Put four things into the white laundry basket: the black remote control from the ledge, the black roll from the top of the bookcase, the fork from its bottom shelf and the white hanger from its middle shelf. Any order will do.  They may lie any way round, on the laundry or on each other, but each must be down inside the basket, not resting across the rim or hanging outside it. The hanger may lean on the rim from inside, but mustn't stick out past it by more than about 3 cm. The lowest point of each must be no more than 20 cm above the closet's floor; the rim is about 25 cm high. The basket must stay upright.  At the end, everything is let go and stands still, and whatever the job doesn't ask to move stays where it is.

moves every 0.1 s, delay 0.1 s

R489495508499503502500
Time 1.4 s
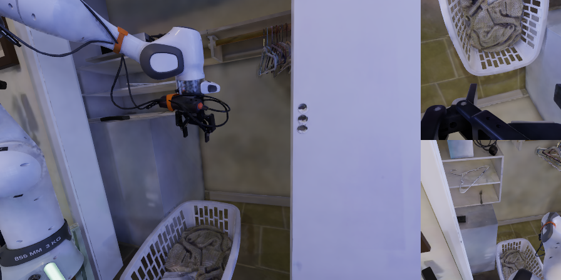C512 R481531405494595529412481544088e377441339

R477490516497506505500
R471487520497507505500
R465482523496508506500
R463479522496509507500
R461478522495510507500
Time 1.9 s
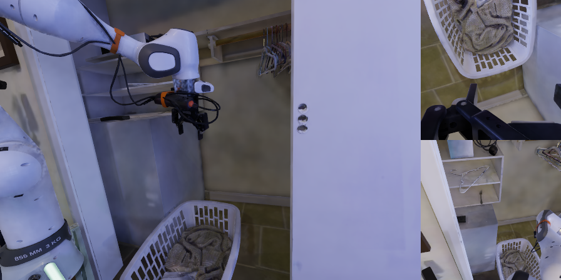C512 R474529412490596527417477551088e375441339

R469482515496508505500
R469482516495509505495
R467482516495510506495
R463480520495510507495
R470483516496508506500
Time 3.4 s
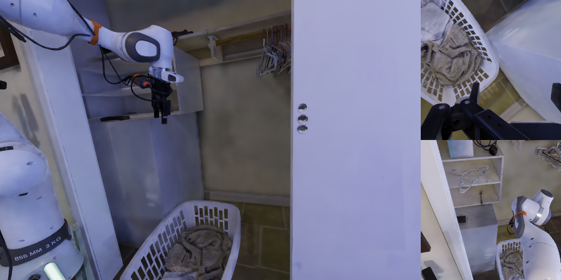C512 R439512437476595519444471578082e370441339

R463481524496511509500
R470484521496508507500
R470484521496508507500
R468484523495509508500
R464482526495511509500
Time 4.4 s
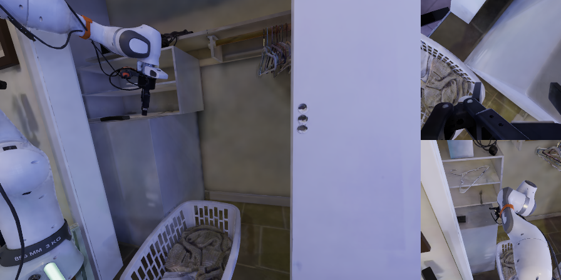C512 R416502453465592518468470590079e370441343

R470485522495508508494
R468484523495509508494
R464482526494510509500
R471485522495508508500
R470486523495509508500
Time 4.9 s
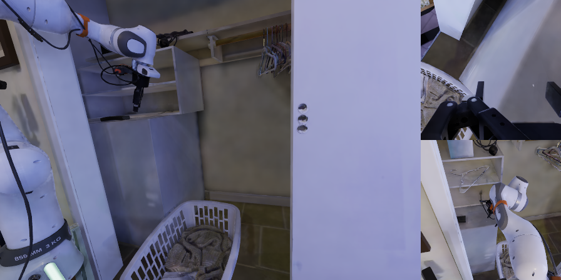C512 R405497461461590518479472594073e371441346

R468486525495510509500
R464486527494511510500
R470488522495508508500
R470490524495508508500
R468491527495509509500
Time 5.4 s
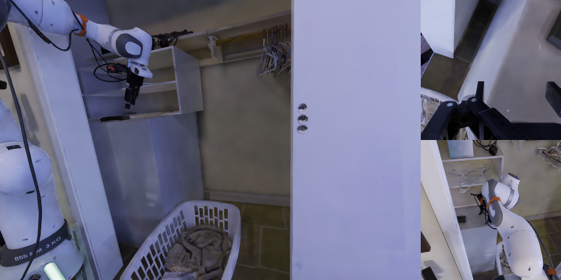C512 R393492471455587519493476597073e372441350

R464492531494511509500
R471494527495509507500
R471496530496509507500
R470498533496510508500
R467499536496512509500
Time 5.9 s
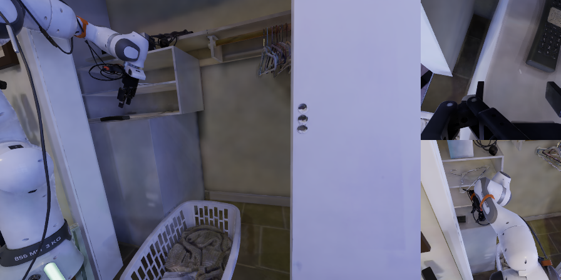C512 R381490479450584519505481598073e374441355

R473499530496510508500
R473501530496510508500
R475501530497510508500
R475502530497509507500
R477502527497508507500
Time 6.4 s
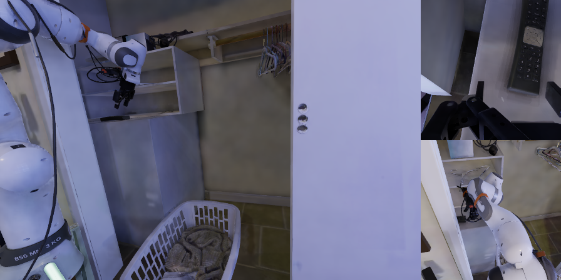C512 R371491489445581521518486597073e375441360

R484501520498506505500
R487500517498505505500
R489500515498505504500
R489500515498505504500
R489500514499505504500
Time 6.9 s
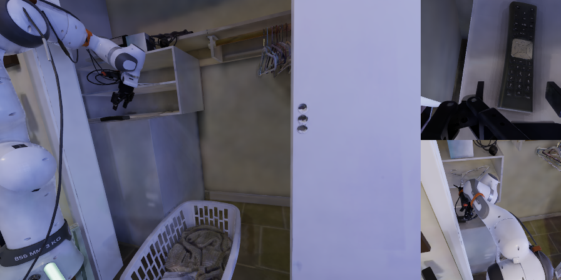C512 R366493495443579522524490597073e376442363

R489500514499504504500
R490500513499504504500
R490500512499504504500
R490500512499504504500
R492499510499503503500
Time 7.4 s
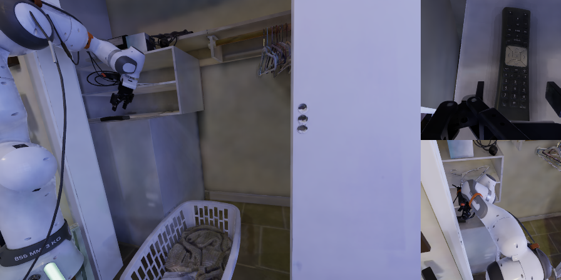C512 R363494498442578523527492596073e377442365

R494498508500502502500
R496497506
R497497505
R497498505
R497498505
R497498504
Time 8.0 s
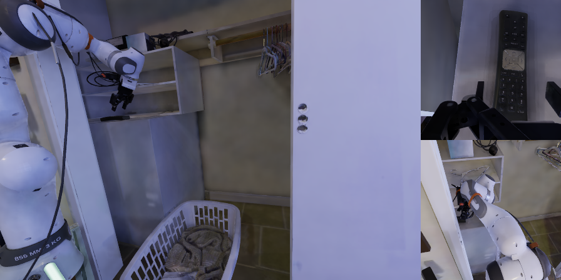C512 R362494499442578524529492596073e377442366

R498499503
hold
hold
hold
hold
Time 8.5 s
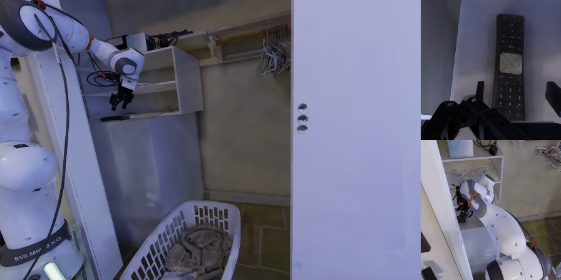C512 R361494500441577524530493595073e377443367

hold
R493506502501501501500
R485513506
R478520507502501501500
R475526507502501500500
R477527505
R481525503
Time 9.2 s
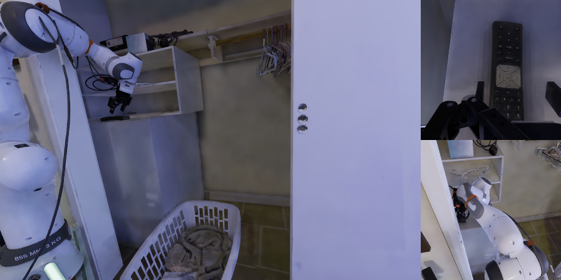C512 R355498504440575527531491595073e377443368

R487521501
R491517500
R494512499
R496509498
R498506497501499500460
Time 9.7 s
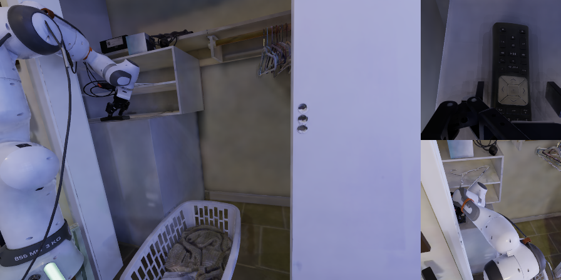C512 R350504506440575527531491595073e377443370

R499504496501499500460
R500504496501499499460
R500504496501499499460
R500504495501499499460
R500504495501499499460
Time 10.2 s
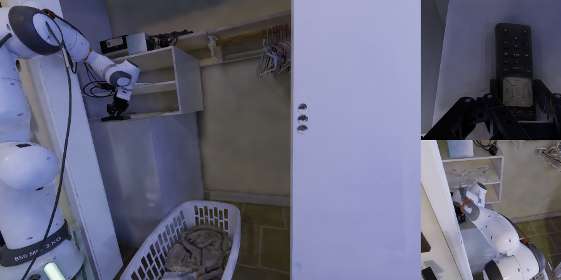C512 R350504507440575527532491594047e377443370

R500504495501499499460
R500504495500499499460
R500504495
R500504496
R501504496
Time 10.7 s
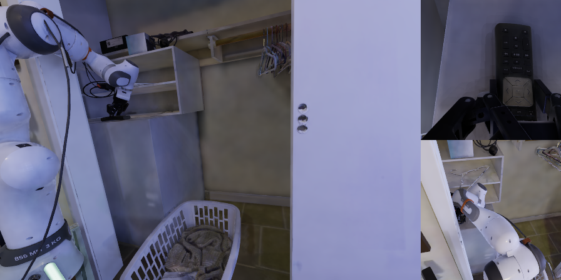C512 R350504506440575528531489594047e376443369

R501504496
R501501496
R501497496
R501489493
R502480491
R505468484
R508457480
R508461484
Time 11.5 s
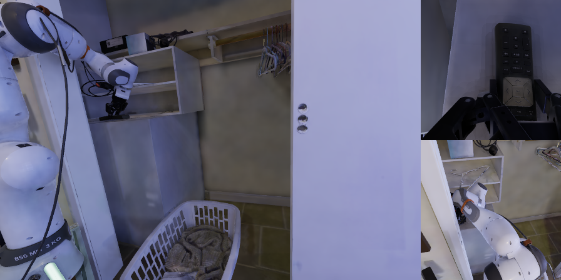C512 R350502503440575527530490595047e375443367

R506469490
R503479496
R503486499
R503490501
R503492503
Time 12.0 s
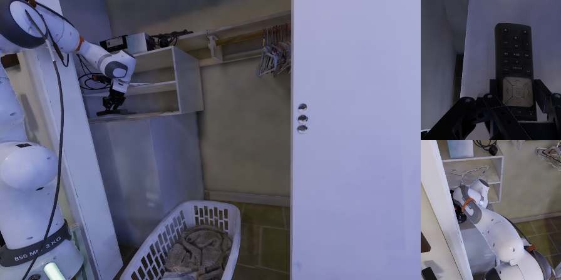C512 R350495500440575527530489595047e374442363

R503494503
R501497503
R500500503
R499502503
R499502502
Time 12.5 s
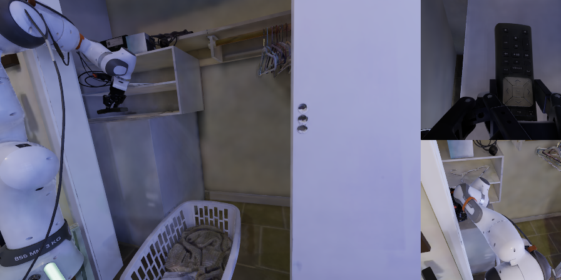C512 R352492500440576527531490595047e374442363

R499502502
R498501501
hold
hold
hold
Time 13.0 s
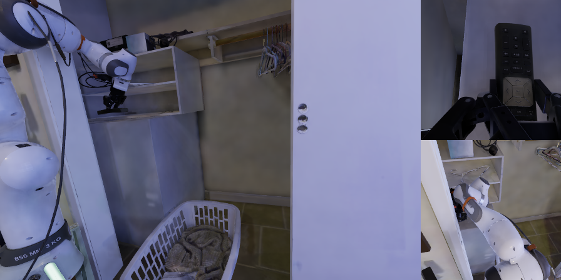C512 R351493500440576527530491595047e375442364

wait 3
R511499489
R521498477
R524497472
R529497463
R529497458
R530498454
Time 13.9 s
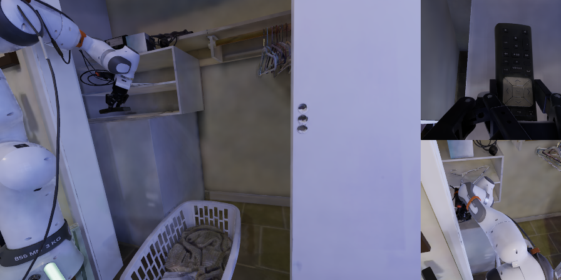C512 R358492495441576526531492595047e374441360

R522498462
R522499462
R522500461
R526500457501499501490
R521500464
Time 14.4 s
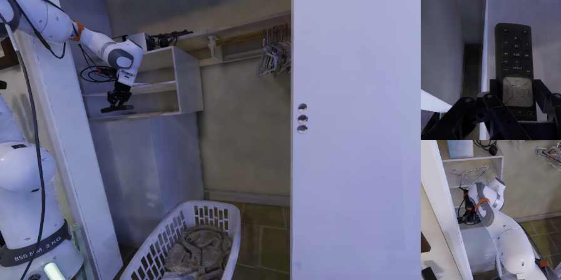C512 R369491482441577525531492595047e371441351

R523502464
R526505463
R530508460
R524507467
R525509467
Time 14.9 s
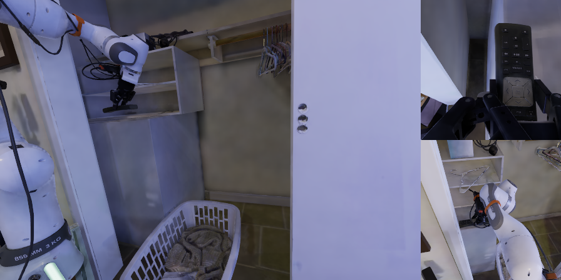C512 R379492471441577525531493595047e370441345

R526511467
R530514464501499500490
R524511470
R524514471
R525516471
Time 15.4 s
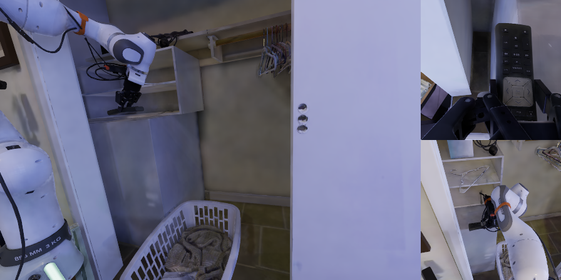C512 R389495462442577525531493595047e369441342

R529520469
R523517474
R523519476501498501490
R524522477
R528526476
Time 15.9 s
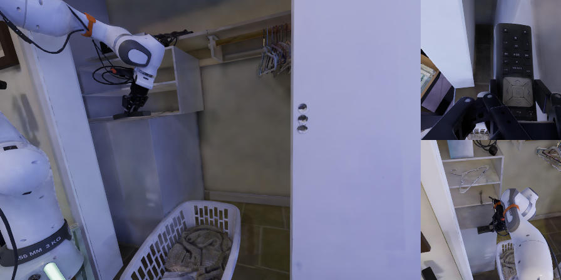C512 R400501454442578525532494595047e369441341

R523522481
R523524482
R524527483
R527531482
R522526486
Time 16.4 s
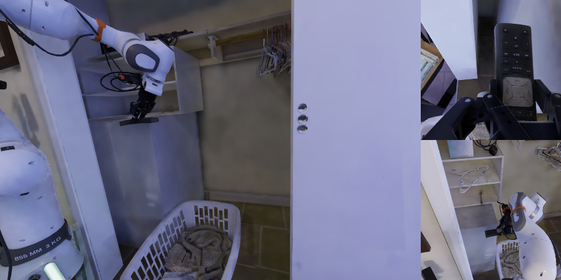C512 R411510446442578524531494595047e372441342

R523528486
R525531486501499500490
R528535485
R523529489
R522531488
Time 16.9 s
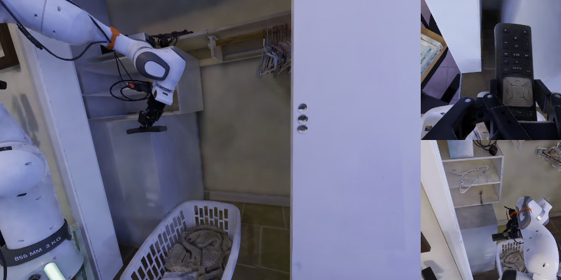C512 R421520440441577522531496595047e376441345

R523533487
R525537484
R520531487
R520533487
R520536486501499499490
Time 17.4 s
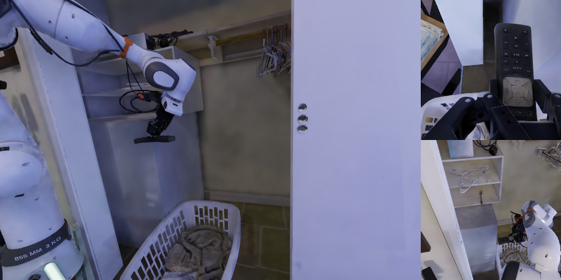C512 R429531435440577522531496595047e380441349

R522540484
R517533487
R516535486
R516537485
R518542483
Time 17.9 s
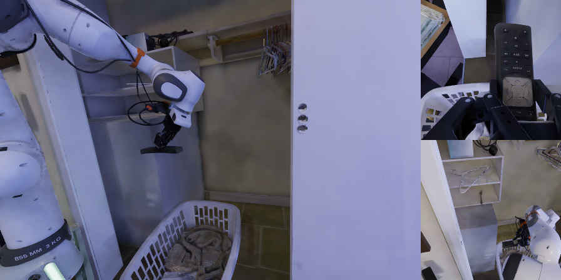C512 R436541431440577522531497595047e385441353

R514535485
R513537485501499499490
R513539484
R513543483
R510535485
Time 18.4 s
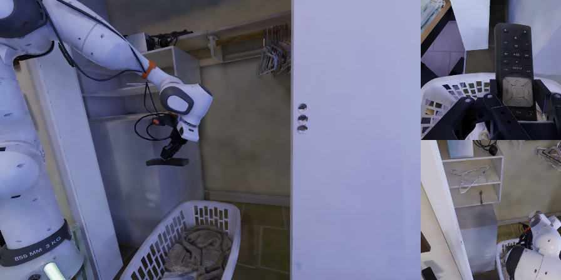C512 R442554425440577521531497595047e391443358

R509537484
R509539484501499498490
R509544483
R506536486
R505538485
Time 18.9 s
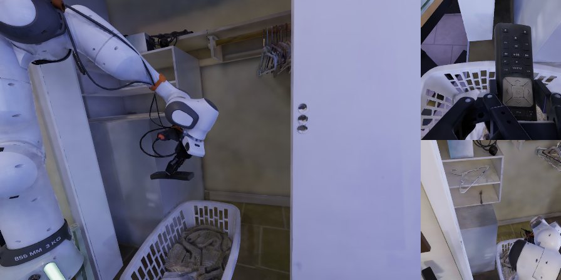C512 R447569419441578520530498595047e399446363

R504540486
R504544485
R503536488
R501538487502501499490
R501540487
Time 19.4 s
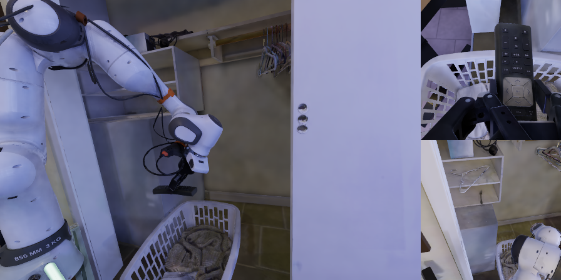C512 R449583413441578519529499596047e406449369

R500544486
R499536488
R498538487501501499490
R497540486
R496544485
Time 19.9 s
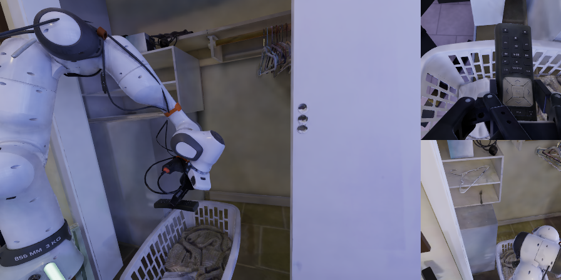C512 R449597409441579519530500595047e412454374

R496536487
R495538487
R494540487
R493544487
R494536489
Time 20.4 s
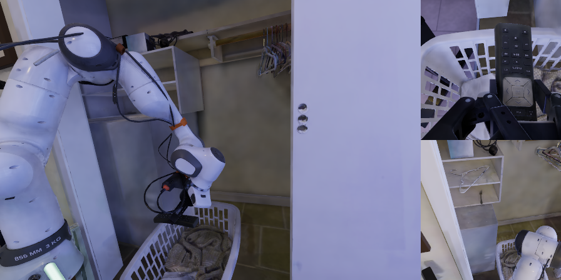C512 R448612404441579519530500595047e419461379

R494538489501500499490
R495540489
R496544489
R497537491501501498490
R497540491
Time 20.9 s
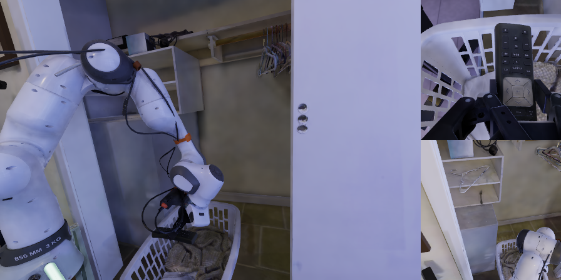C512 R445626400441578518531501595047e426469383

R498542492
R498546492
R499539492
R499541492
R500543493
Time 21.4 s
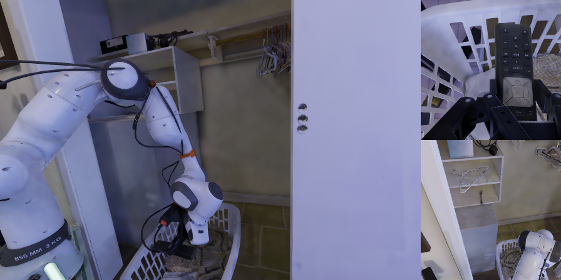C512 R443640397441578519531501595047e433480386

R500548493
R500540493
R500542493
R500544493500500498490
R501548494
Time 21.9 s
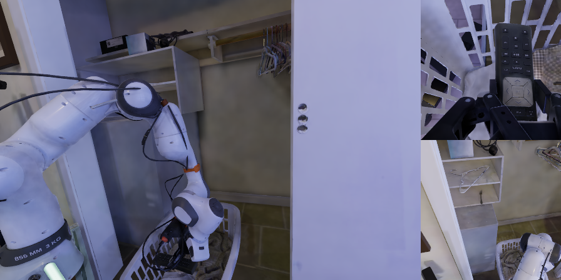C512 R442653395441578519531501595047e439491387

R500540494
R500543495
R501545495
R502548495
R502539495
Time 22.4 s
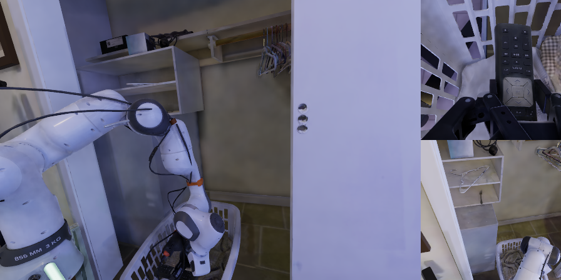C512 R442668395441578518532502595047e443504389

R502537495
R503534495
R503531496
R503528495
R502521495
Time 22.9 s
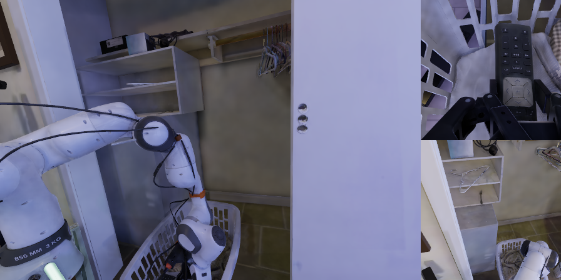C512 R442681395440578518532502595047e446517388

R502518495
R501515495
R501513495
R501513495
R501513494
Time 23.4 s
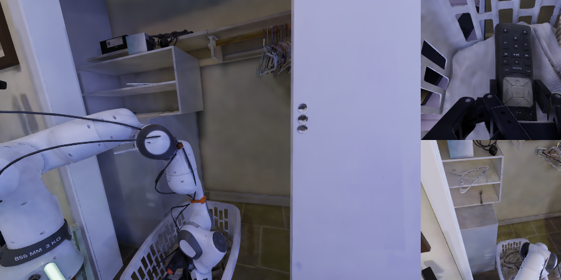C512 R442687395441578519532501595047e446523388

R501513494
R500513494
R500512494
R500511494
R500510494500499497515
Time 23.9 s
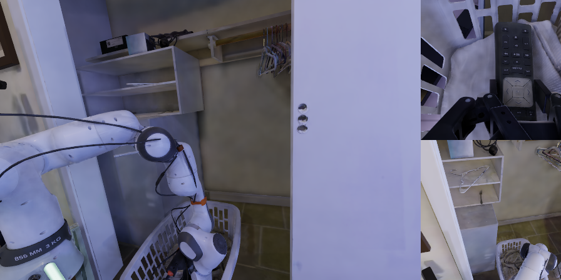C512 R442689395441578519532501595047e446525387

R500509493500499497515
R500509493500499497515
R499507494500500498509
R499503496
R500499498
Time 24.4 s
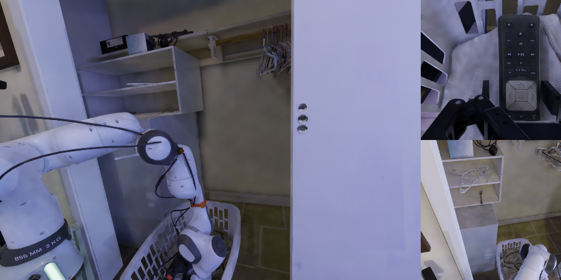C512 R442692394442579519532501595062e446527387

R502497500
R502496500
R501496500
R500496500
R500496500
R500496500
R499496500
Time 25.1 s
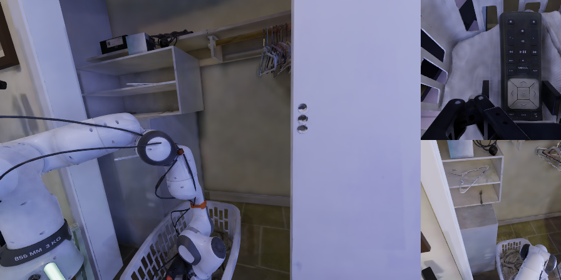C512 R442692393443580519532500595062e446527387

R498496500
R497497499
R497498499
R498498500
hold
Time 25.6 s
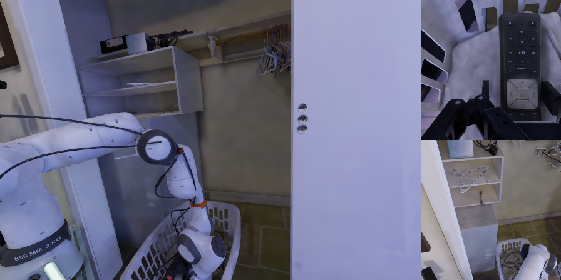C512 R442692393443580519532500595062e446526387

hold
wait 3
R505483498502497497500
R511465496503495494500
R518443496505494490500
R522426496506493488500
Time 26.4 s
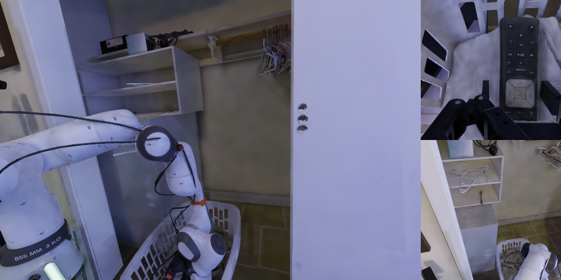C512 R443689393443580519530498595062e446524387

R521416497507492486500
R517411498507492486500
R513410501507492486500
R509411505507492486500
R507413510506491485500
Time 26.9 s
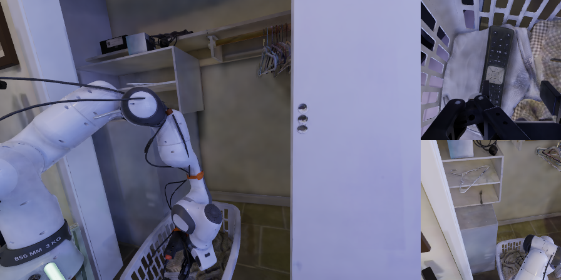C512 R452660394456587522518484597062e441493384

R505414514506491485500
R504415518506491485500
R503416521506491485500
R503416523507491484505
R504416523507491484505
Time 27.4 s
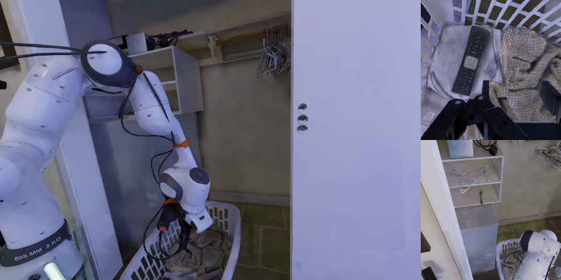C512 R455630400469591526504473596063e426466377

R504415522507491484500
R505415522507491484500
R506415521506491484500
R506415521506492485500
R505415522506493485500
